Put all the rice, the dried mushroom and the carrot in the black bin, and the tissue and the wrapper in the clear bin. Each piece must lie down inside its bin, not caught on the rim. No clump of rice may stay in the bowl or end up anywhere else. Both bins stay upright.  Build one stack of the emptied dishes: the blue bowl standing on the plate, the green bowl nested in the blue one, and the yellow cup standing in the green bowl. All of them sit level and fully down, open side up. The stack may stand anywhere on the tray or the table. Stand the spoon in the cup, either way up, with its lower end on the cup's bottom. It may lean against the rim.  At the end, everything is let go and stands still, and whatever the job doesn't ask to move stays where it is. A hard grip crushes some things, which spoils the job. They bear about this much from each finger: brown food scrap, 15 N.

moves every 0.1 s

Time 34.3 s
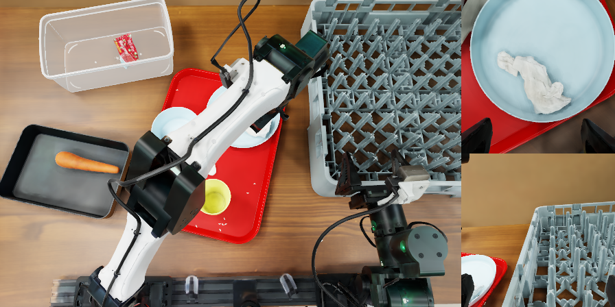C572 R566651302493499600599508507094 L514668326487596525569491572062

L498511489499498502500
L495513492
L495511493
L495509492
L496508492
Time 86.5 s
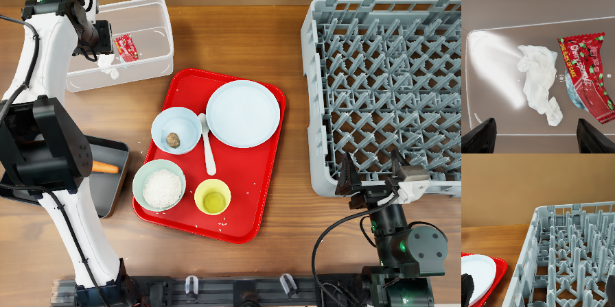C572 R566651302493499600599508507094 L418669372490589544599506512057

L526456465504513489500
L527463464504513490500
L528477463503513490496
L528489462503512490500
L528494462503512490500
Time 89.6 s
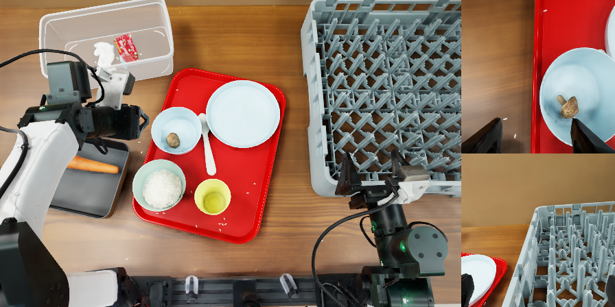C572 R566651302493499600599508507094 L447671326535583543593473477048

hold
hold
hold
L504511505
L509521511
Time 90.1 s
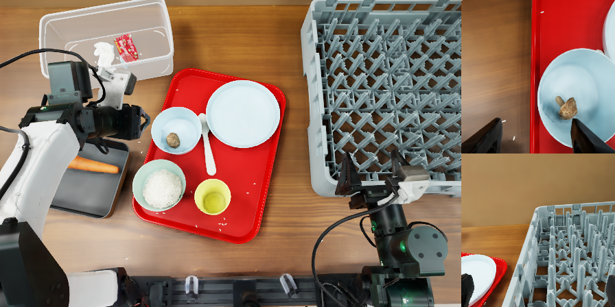C572 R566651302493499600599508507094 L448671327536582544593473474048

L510531512
L508540508496497499500
L505541502495496500500
L504539499495496500500
L501533497496496501500
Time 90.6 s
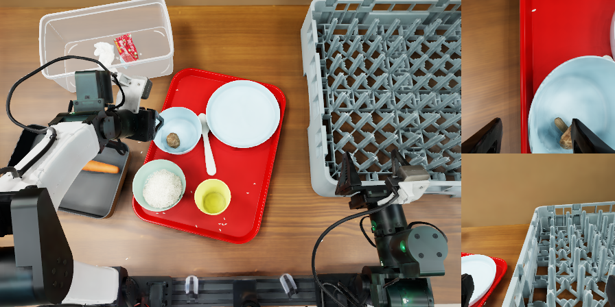C572 R566651302493499600599508507094 L453683330537581544592473472048

L499528497496496501500
L498520499496496501500
L498514501497496501500
L497511501497496501460
L496510501497497501460
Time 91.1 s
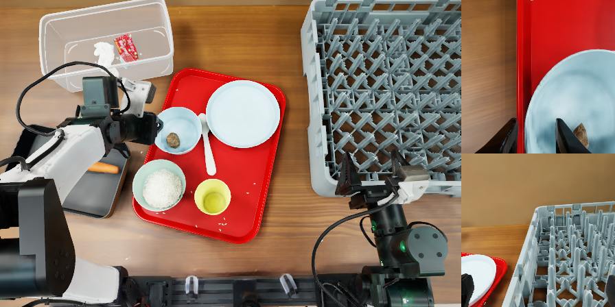C572 R566651302493499600599508507094 L454686330537582544592472473018

L496510500497497501473
L496510500497497501490
L496509500497497501500
L496509500497497501500
L497509500498498502500
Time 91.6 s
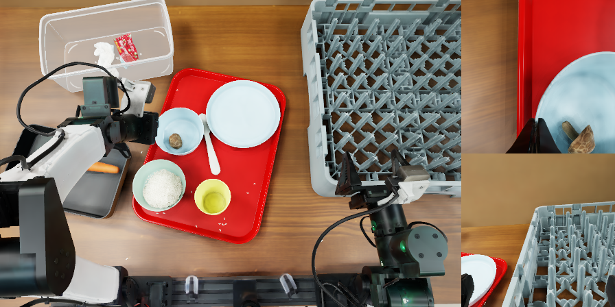C572 R566651302493499600599508507094 L454687330537582544592471475003

L497508500498499502497
L497508499
L497500501500499502497
L497491503503499502497
L497474506508499502497
L497458509513499503497
L497459509513499502497
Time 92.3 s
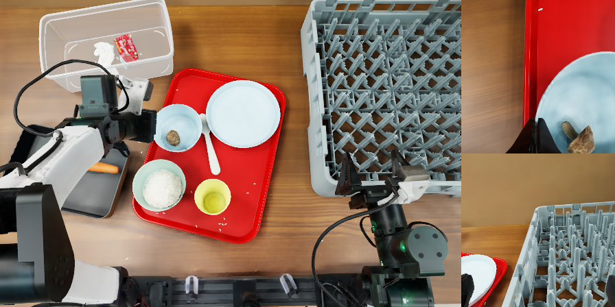C572 R566651302493499600599508507094 L453683331534580548594475475003

L500468506510500500497
L501482503506501500497
L501485502504501500497
L501485502504501500497
L501485503505501499497
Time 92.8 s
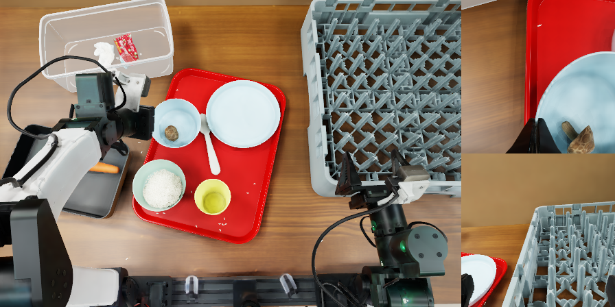C572 R566651302493499600599508507094 L452679332534579552594476474003

L501486502504501499497
L502490501
L502495501
L501498501
L501498500
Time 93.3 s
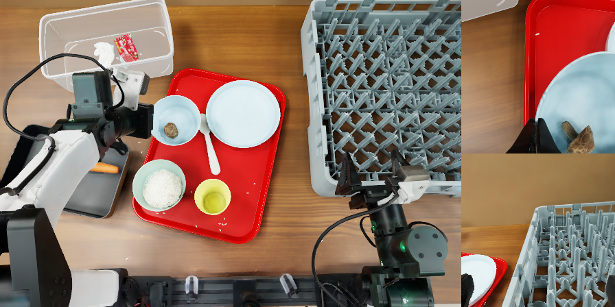C572 R566651302493499600599508507094 L453677332534577553594477474003

hold
hold
L500498501
L500498501
hold
L499499501
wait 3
L487493497
